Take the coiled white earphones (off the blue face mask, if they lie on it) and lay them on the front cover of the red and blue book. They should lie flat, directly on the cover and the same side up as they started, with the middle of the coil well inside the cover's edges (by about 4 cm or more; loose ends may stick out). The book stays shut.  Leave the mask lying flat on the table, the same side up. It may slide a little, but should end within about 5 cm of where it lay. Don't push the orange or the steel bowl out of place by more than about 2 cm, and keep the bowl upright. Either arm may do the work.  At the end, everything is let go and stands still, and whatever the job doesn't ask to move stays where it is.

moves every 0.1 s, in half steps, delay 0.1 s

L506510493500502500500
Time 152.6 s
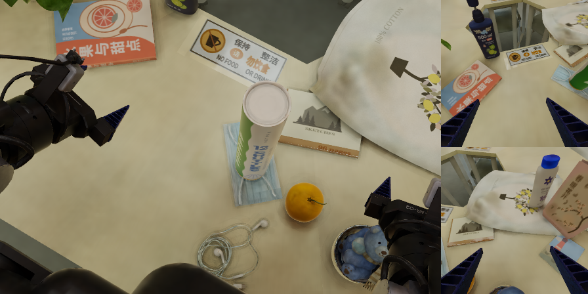C576 R580729291529560575594497466104e537722195 L447728335554558561573503432103e376700240

L513520485498504501500
L526540466495510504500
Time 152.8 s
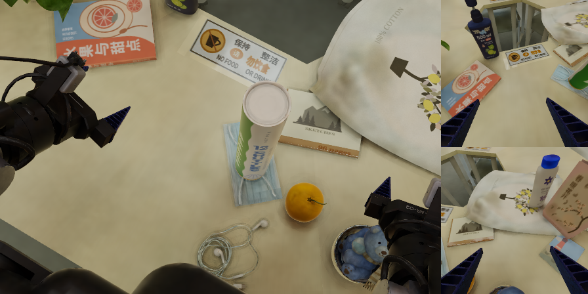C576 R580729291529560575594497466104e537722195 L448730334555559560572503431103e377701239

L537552450494516505500
L550558436492524506500
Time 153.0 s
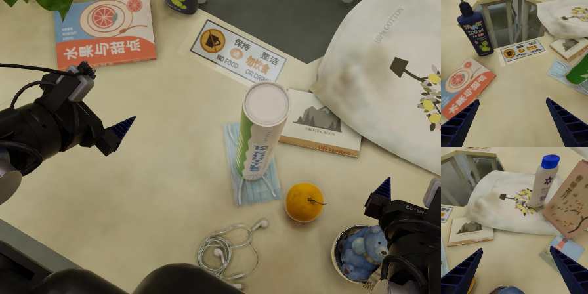C576 R580729291529560575594497466104e537722195 L452735329557561555568503427103e377701238

L552558431491530509500
L552556426490534511500
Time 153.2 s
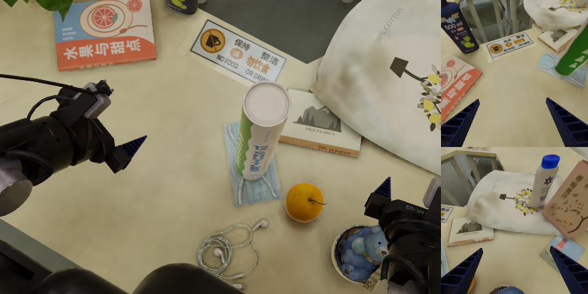C576 R580729291529560575594497466104e537722195 L458741322560565547559503419103e377701238

L552550426491536513500
L552542426491538515500
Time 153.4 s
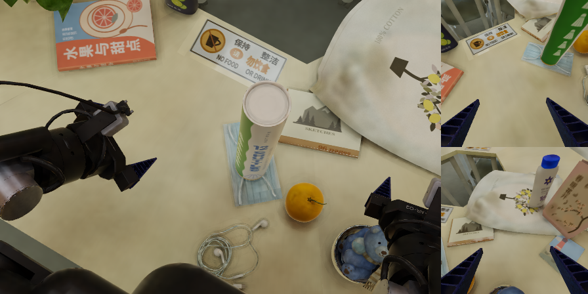C576 R580729291529560575594497466104e537722195 L463747314563569536548502412103e377701241

L550540425492538517500
L551534424494538516500
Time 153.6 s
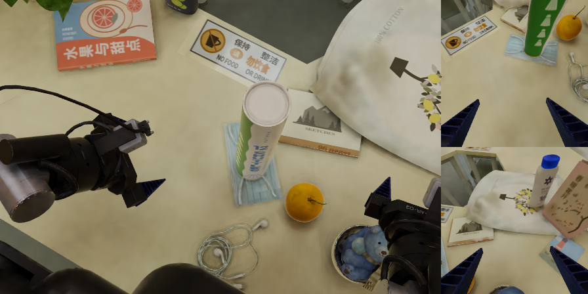C576 R580729291529560575594497466104e537722195 L468751306562574525535502406103e378702246

L552530422494540516500
L553526419496540515500
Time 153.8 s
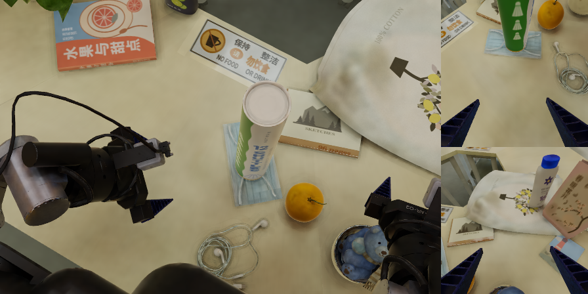C576 R580729291529560575594497466104e537722195 L473755298560578514521501402103e380704251

L553524419496538515500
L554524414498536514500
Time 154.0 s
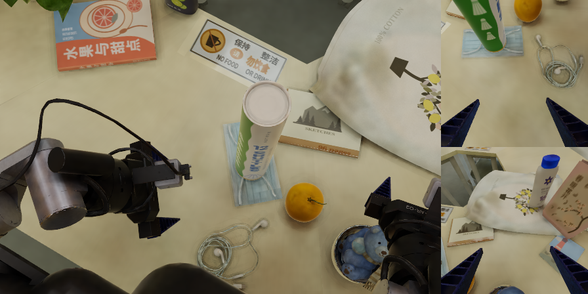C576 R580729291529560575594497466104e537722195 L478758289557582505507501400103e384707256

L555522414499534513500
L554524410499530512500
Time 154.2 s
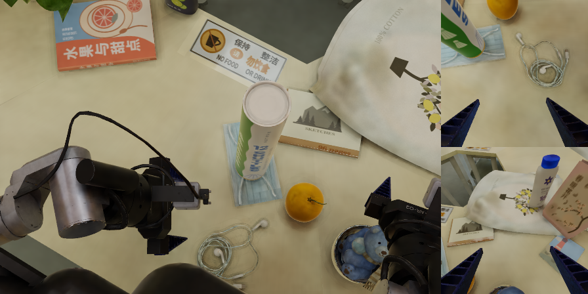C576 R580729291529560575594497466104e537722195 L483760281552585498495501400103e389710260

L551526413500526511500
L540528427499518507500
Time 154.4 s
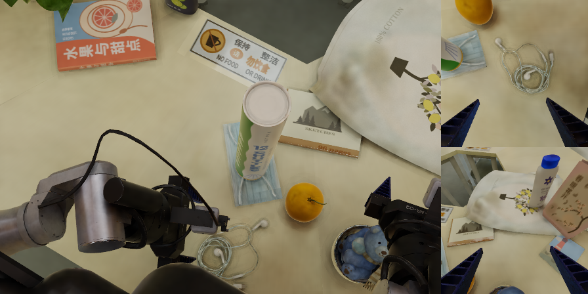C576 R580729291529560575594497466104e537722195 L488763272548588494486501401103e395714261

L535528441499512503500
L520526461499506503500
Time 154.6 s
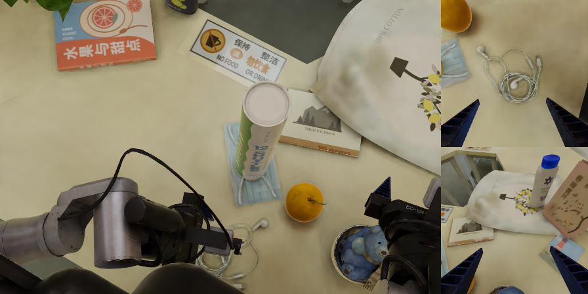C576 R580729291529560575594497466104e537722195 L492766266547588492482501402103e399716260

L512520473
L507510490
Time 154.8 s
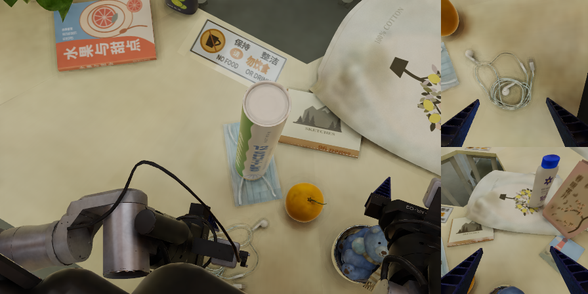C576 R580729291529560575594497466104e537722195 L493768263546588491481501402103e401717258

L502504495
hold
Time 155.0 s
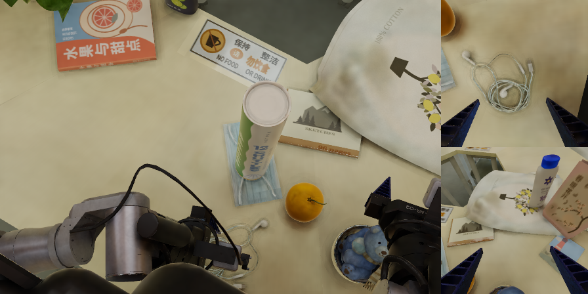C576 R580729291529560575594497466104e537722195 L494768263546588491480500402103e401717258

hold
L502510505
L504520509
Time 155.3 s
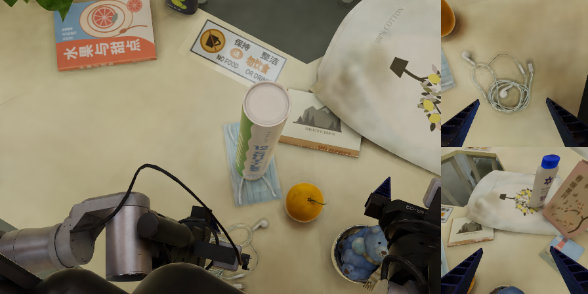C576 R580729291529560575594497466104e537722195 L494769263546588491480500402103e401717258

L502536510
L501546506
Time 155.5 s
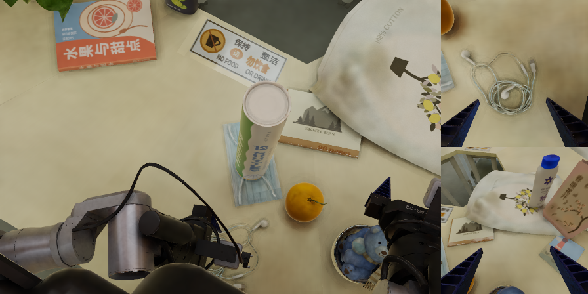C576 R580729291529560575594497466104e537722195 L494772264547588491480501402103e401717258

L498540501
L497528499
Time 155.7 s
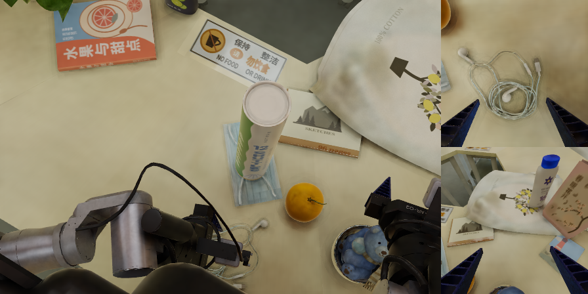C576 R580729291529560575594497466104e537722195 L494777265546588491480500402103e401717257

L500516500
L499512498
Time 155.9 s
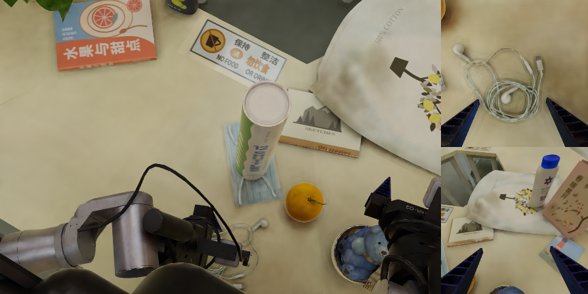C576 R580729291529560575594497466104e537722195 L494779265546588491480500402103e401717257

L501506497500498500464
L501502497500498500464
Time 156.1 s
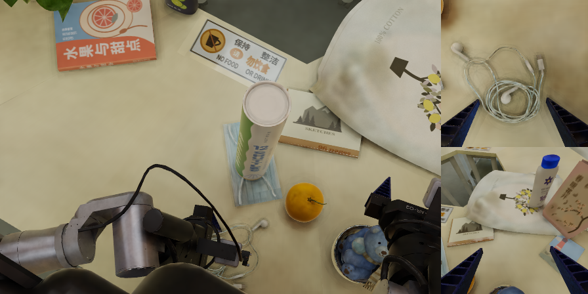C576 R580729291529560575594497466104e537722195 L494779265546588491481500402087e401717256

L501500497500500500477
L498502501500500500486
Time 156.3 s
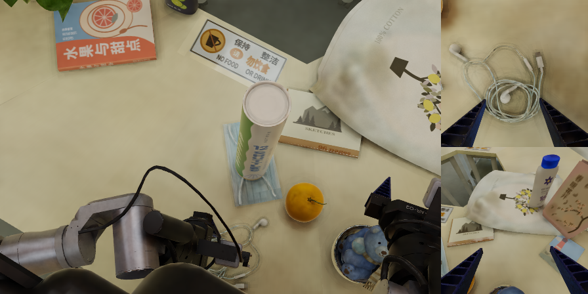C576 R580729291529560575594497466104e537722195 L494779264546588492481501402082e401718256

L500502500500500500486
L498502501500500500486
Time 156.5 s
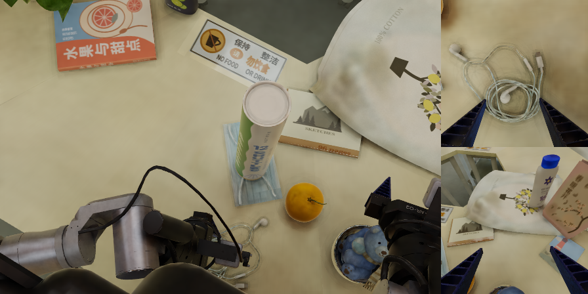C576 R580729291529560575594497466104e537722195 L494779264547588492481501402082e401717256

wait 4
L498490501
L498480501
